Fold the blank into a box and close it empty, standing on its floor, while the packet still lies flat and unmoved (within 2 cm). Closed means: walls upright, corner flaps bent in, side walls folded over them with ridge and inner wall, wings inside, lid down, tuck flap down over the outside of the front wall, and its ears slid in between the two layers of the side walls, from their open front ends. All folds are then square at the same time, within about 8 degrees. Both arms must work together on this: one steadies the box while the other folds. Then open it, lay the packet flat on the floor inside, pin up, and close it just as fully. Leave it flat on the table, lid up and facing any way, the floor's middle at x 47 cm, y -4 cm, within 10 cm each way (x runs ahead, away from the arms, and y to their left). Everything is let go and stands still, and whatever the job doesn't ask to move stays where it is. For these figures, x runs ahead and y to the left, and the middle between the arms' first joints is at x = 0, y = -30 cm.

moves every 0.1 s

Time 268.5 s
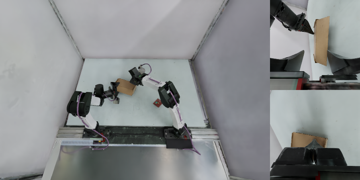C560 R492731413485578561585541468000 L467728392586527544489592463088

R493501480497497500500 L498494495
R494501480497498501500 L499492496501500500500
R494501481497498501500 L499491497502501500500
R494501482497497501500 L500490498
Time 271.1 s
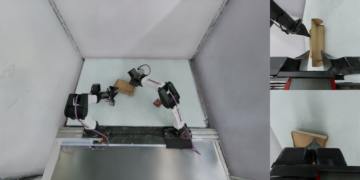C560 R491732410484579559586541469000 L464729385591532528483588456045

R500500496 L496502503497502499500
R500500496 L498503501497501499500
R500500496 L500502500
R500500496
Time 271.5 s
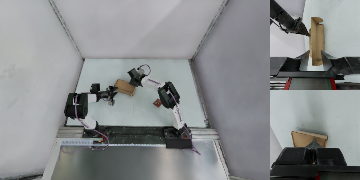C560 R491732410484579559586541469000 L463729385591532527482588455045

R500500496
R500500496
R500500496
R500500496
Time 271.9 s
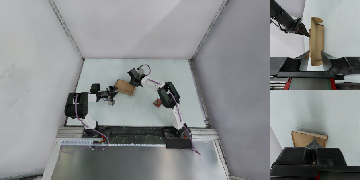C560 R491732410484579559586541469000 L463730385591532526483587454045

R500500496
R500500496
R500500496
R500500496
R500500496 L500500500500500501492
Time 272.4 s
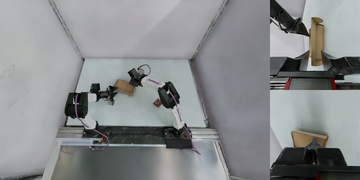C560 R491732410484579559586541469000 L463730385591532526483587454044

R500500496 L500500500500500501492
R500500496 L500500500500500500484
R500499496 L500500500500500500484
R500500496 L500500500501500500484
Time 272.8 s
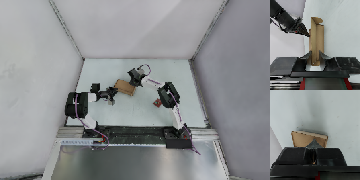C560 R491732410484579559586541469000 L463730385591532526483587454024

R500500496 L500500500501500500484
R500500496 L500500500501500500486
R500500496 L500500500501500500489
R500499496 L500500500501500500492
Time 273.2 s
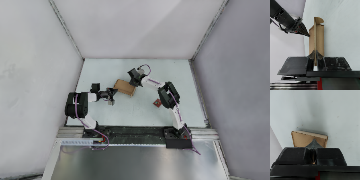C560 R491732410484579559586541469000 L463730385591532526483587454004

R500500496 L500500500500500500495
R500499496
R500500495
R500500495
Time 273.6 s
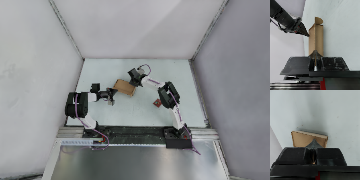C560 R491732410484579559586541468000 L463730385591532526483587453001

R499500495
R499500495
R500500495
R499500495
R499500495
R500500495
R500500495
R500500495
R500500495
R500503490494497500500 L500498499499500500500
R501505485489495500500 L500498496497500501500
R501504484485493501500 L500493496494500501500
R502504486483492501500 L500487496492500501500
R502502492483492502500 L501479500491499502500
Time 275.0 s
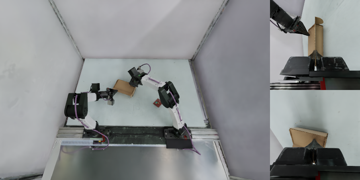C560 R490732406481585549587538468000 L463729384591534524482584449001

R502501494483492502500 L501475503491499503500
R503501494483492502500 L501474505489499504500
R503502493483492501500 L502476506487499505500
R504503493482492501500 L502477507485499506500
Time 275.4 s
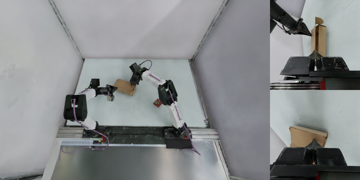C560 R490731408475590536587537467000 L463722387590537522480580444001

R505503493482492500500 L503478507484499506500
R505504495485493500500 L503480508486499506500
R504504496489494500500 L503486507487499505500
R502500500494496501500 L503497502487499505500
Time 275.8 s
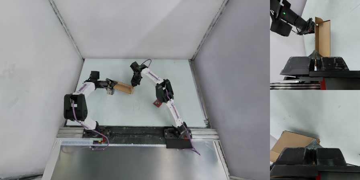C560 R493738403479597514591525466000 L464711393589541521478578441001

R494482512502498506500 L503506497485499505500
R489469522508499509500 L503507496486499504500
R488467526510500510500 L502505497488499504500
R489471528511501509500 L502504498490499503500
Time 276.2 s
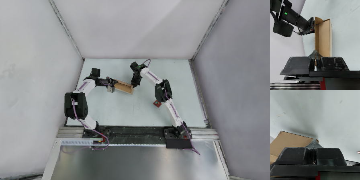C560 R493738402478597510591524467000 L465710394588543519476575438001

R490476528511501508500 L502505498492499503500
R490477529512501508500 L503504499493500502500
R490476529512501508500 L503504498493500502500
R490475528512501508500 L503505498493500502500
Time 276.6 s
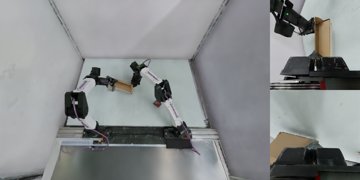C560 R493738403478597510591524467000 L465709396588544518476574438001

R490474527512502508500 L502506496493499502500
R490475525511502508500 L502507494493499502500
R491475524511502508500 L502507494493499502500
R491475524511501508500 L502507494493500502500
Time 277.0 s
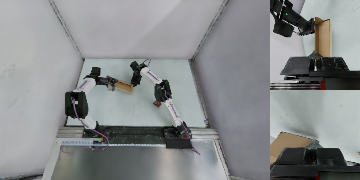C560 R493737404477597511591525467000 L465710396588544518476574437001

R491477523511501508500 L502506495494500502500
R491479520510501507500 L500505496495499501500
R492483514508501505500 L499504498497499501500
R494485508505500504500 L499502498
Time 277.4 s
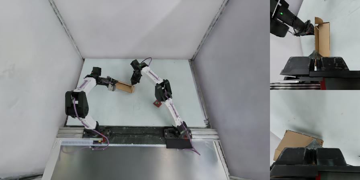C560 R491735409473595517590531468000 L465711395587546516475570433001

R496486504504500503500
R497488501503500502500
R499490500
R500494498
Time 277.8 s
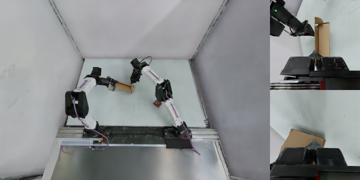C560 R490731411470593521589535469000 L465711395587547516475570433001

R501501496
R502507496498500498500
R502508496497500498500
R502507497
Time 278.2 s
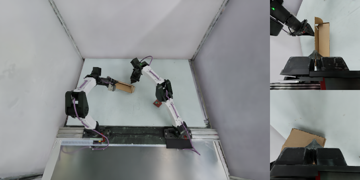C560 R490730411470593521588535469000 L465711395587547516475570433001

R502506497
R502506498
R501506498
R501505499
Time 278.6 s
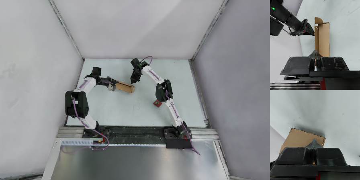C560 R490731410471594520589534469000 L465711395587547516475570433001

R500505500
R500504501
R499504501
R499504501
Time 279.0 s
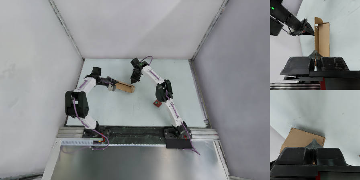C560 R490730410471594520589534469000 L465711395587547516475570433001

R499506501
R500506500
R500504500
hold
